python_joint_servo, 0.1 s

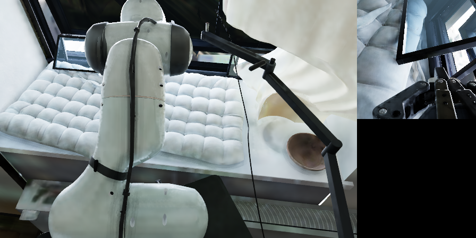R joints -22 55 2 -82 88 129 11, 789 -122 101, 66 61 -44, 74 -42 52, 0. Camera -186 -10 849, 59 -24 -77, -38 -93 0
arm.servo_j([-0.387, 0.963, 0.037, -1.439, 1.537, 2.252, 0.200])
arm.gripper.move(0.000)

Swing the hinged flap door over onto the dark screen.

arm.servo_j([-0.387, 0.968, 0.040, -1.432, 1.539, 2.255, 0.205])
